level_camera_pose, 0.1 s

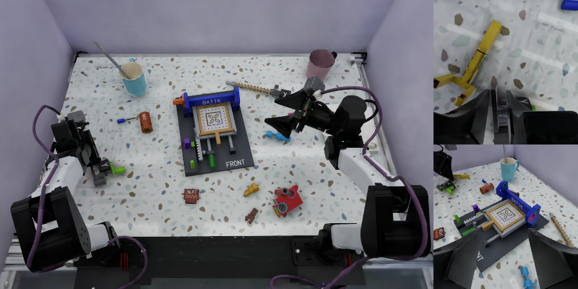R 155 721 504, -90 0 44, 44 0 90, 69. L -396 903 450, -22 77 60, 94 1 34, 23. Camera 949, 0 88 48, 100 0 0
R539680376410500544544500590069 L401726362478577560594501534023

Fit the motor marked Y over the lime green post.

R539680376410500544544499590070 L400728361478578559594500535022
